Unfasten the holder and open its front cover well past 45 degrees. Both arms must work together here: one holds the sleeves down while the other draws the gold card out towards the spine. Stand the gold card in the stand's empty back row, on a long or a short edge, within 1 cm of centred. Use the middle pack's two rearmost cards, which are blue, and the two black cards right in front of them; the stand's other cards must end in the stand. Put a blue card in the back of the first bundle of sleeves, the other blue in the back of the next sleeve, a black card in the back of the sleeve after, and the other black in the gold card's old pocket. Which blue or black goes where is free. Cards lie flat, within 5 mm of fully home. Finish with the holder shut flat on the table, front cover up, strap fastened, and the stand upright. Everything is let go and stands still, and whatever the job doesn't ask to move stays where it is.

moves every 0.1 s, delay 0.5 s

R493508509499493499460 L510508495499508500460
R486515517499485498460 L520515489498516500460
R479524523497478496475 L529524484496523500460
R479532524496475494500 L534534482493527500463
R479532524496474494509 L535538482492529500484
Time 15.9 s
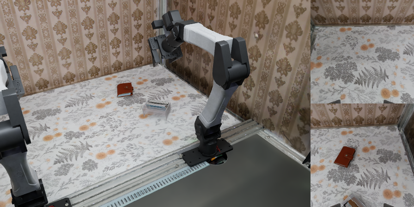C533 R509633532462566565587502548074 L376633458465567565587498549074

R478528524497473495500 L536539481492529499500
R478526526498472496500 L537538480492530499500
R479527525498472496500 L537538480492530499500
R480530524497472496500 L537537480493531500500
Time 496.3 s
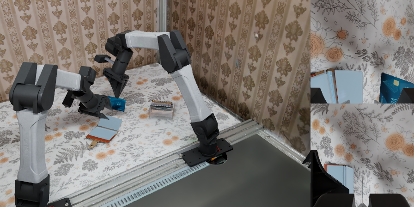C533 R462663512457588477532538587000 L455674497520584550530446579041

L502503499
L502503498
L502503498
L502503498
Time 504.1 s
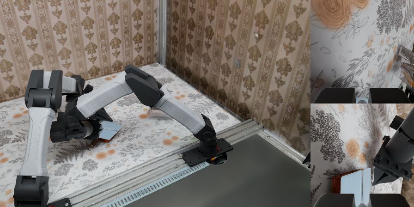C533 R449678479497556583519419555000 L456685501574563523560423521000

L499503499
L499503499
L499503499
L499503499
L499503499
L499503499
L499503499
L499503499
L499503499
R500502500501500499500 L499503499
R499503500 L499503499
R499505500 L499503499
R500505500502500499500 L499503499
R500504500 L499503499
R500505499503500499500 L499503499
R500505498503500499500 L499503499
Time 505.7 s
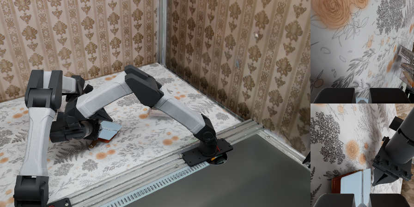C533 R449678479497555583519418555000 L456685501574563523560423521000

R501505498503500498500 L499503499
R501505497503500498500 L499503499
R501505497503500498500 L499503499
R501506497504500499500 L499503499
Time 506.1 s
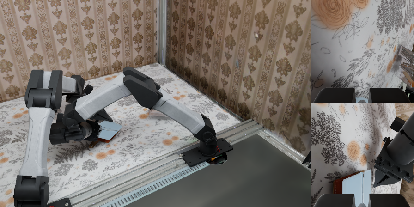C533 R449679480498554584518417553000 L456685501574563523560423521000

R501506497504500499500 L499503499
R501507497504500498500 L499503499
R501507497504500498500 L499503499
R501506498 L499503499
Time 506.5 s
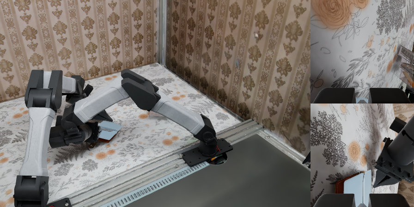C533 R448680480498551586517415550000 L456685501574563523560423521000

R501504498 L499503499
R501502498 L499503499
R501502498 L499503499
R501502498 L499503499
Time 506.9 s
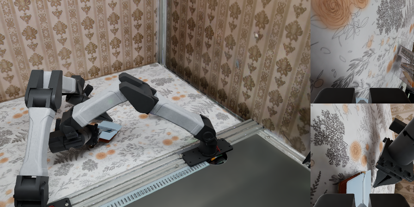C533 R448681479499546589516413546000 L456685502574563523560423521000

R501502498 L499503499
R501502498 L499503499
R501501498 L499503499
R501501498 L499503499
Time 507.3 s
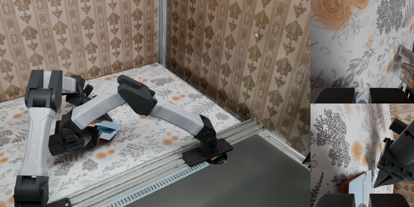C533 R448682479499545589516412544000 L456685502574563523560423521000

L499503499
L499503499
L499503499
L499503499
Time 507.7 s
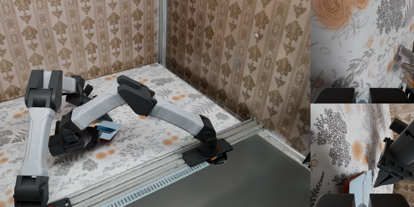C533 R448682479499544590515412544000 L456685502574563523560423521000

L499503499
L499503499
R501501499496500501500 L499503499
R501501497494500502500 L499503499
R501501496491500502500 L499503499
R502497496490500503500 L499503499
R501494497491501503500 L499503499
R501492497492501503500 L499503499
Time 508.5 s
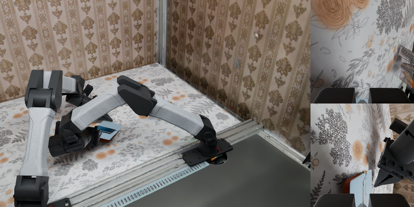C533 R448683479499544590515412544000 L456685502574563523560423521000

R501492498494501503500 L499503499
R501492498494501503500 L499503499
R501492499494501504500 L499503499
R501492499495501504500 L499503499
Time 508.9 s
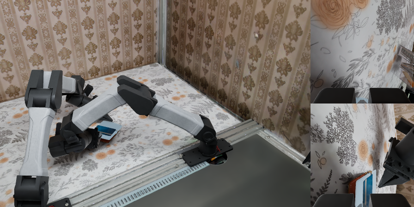C533 R448685478499548588515413547000 L456685502574563523560423521000

R500492498496501503500 L499503499
R500493500 L499503499
R500495502 L499503499
R499496503 L499503499
R500496503 L499503499
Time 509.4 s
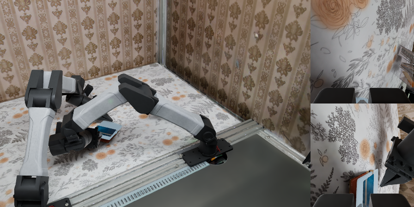C533 R449685477498551586516416551000 L456685502574563523560423521000

R500496503 L499503499
R500497503 L499503499
R500497503 L499503499
R500497503 L499503499
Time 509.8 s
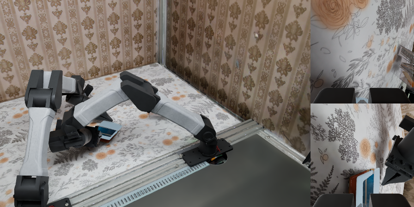C533 R448684476498555584518418554000 L456685502574563523560423521000

R500498503 L499503499
R500498503 L499503499
R500499502 L499503499
L499503499
L499503499
L499503499
L499503499
L499503499
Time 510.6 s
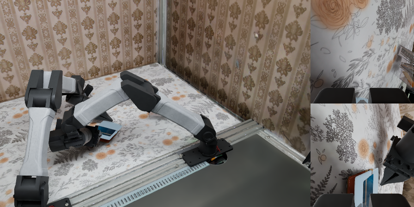C533 R448683476498554584518417553000 L456685502574563523560423521000

R500499500 L499503499
R499497500 L499503499
R499496500498500500500 L499503499
R498495501 L499503499
R498495500496500502500 L499503499
R498496499494500503500 L499503499
R500497498493500502500 L499503499
R501500498492500502500 L499503499
R501503498491500501500 L499503499
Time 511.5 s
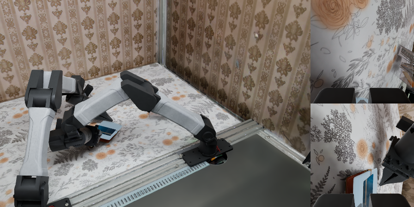C533 R448683477498553585518417553000 L456685502574563523560423521000

R501505497491499501500 L499503499
R501506497492499501500 L499503499
R501506496492499500500 L499503499
R501506496492500500500 L499503499
